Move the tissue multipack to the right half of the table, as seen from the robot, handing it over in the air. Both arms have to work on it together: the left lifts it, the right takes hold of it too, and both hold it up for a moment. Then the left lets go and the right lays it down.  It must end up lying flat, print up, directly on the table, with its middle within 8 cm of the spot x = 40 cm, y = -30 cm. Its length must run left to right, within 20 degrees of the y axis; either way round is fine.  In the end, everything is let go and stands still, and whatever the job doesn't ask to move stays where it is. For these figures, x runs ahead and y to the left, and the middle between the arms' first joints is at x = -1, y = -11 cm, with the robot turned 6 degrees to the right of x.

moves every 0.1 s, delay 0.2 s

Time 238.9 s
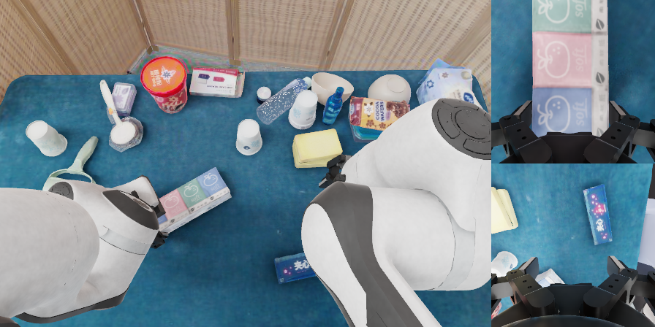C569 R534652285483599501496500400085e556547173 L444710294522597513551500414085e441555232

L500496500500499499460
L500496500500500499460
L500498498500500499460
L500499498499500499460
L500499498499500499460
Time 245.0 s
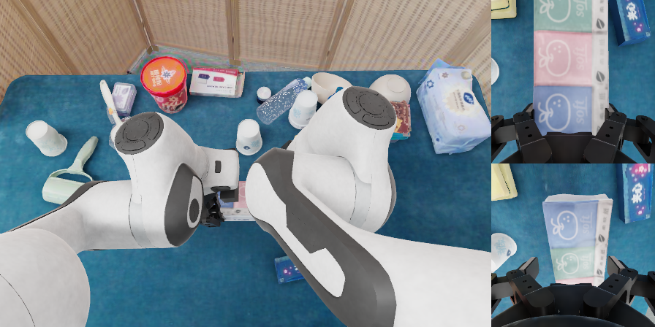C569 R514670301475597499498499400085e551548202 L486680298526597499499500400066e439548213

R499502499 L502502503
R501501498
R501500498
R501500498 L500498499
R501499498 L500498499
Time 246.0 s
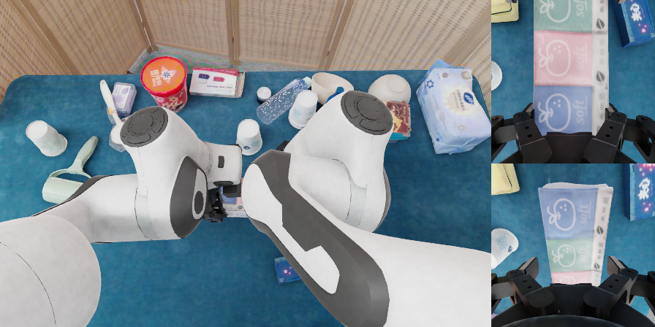C569 R513671301474597500499500400085e551549203 L487681300527596499498499400066e440549215

R501498499 L500498498
R501498499 L500498498
R501498499 L499499498
L499499498
L499500498
L499501498
L499501498
L499501498
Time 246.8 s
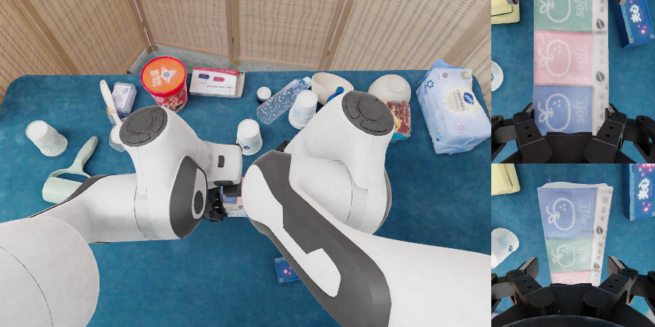C569 R513671301474597501499500400085e551548202 L487681300527596499498499400066e440548215

hold
hold
hold
hold
hold
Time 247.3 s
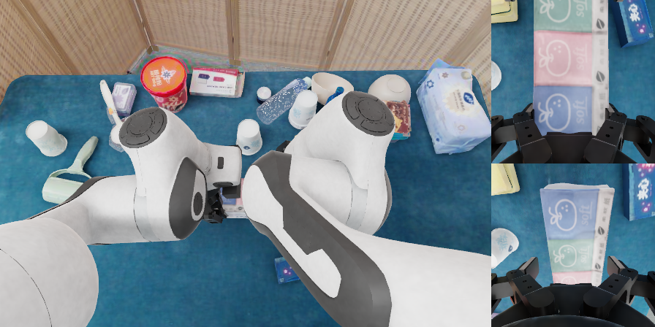C569 R513671301474597501499500400085e551548202 L487681299527596499498499400066e440548215

R500504500
R499508499
R499514499
R499519500
R498522502
R497524503
R496522504
R496519505
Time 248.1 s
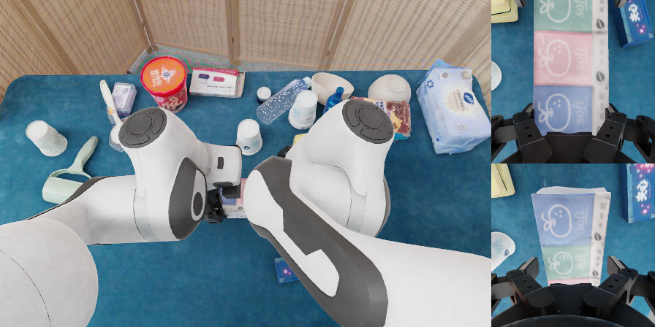C569 R514675299474597500498500400085e551549203 L487681299527596499498499400066e440548215

R495517505
R495514505
R495512504
R495511503
R495509503
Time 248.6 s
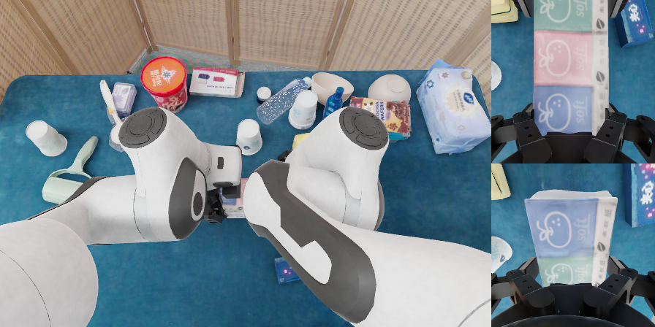C569 R514679299474597500498500400085e550550206 L487681299527596499498499400066e440548215

R495508503
R496505503500498501460
R496503503500498501460
R497503503500499500460
R497502502500499500460
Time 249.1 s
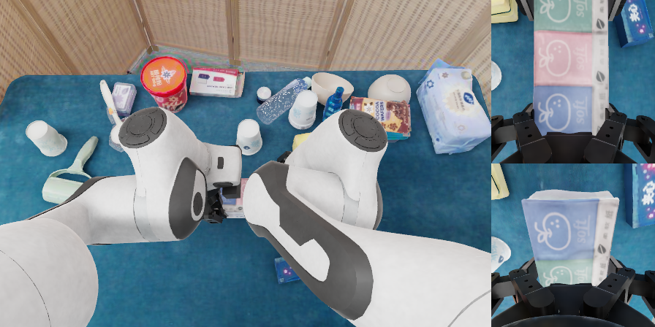C569 R514680299474597500498500400072e550550207 L487681299527596499498499400066e440548215

R498503502500499500460 L501499502
R498503502499499500460 L501499502
R498503502499499500460 L501499501
R498503502 L501499501
R498503502 L501499501
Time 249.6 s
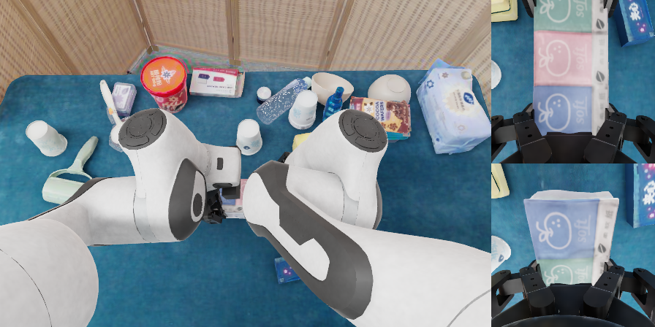C569 R514680300474596500499500400065e550550207 L487681299527596499498500400066e440548215

R498503502 L501499501
R498503502 L501499501
R498503502 L501499501
R498502501 L502499501
R499502501 L502499501
R499502501 L502499501
R499502501 L502499500
R499502500 L502498500500500500519
R499502500 L501498499500500500519
R499502500 L501498498500500500519
R499502500 L499498497500500500513
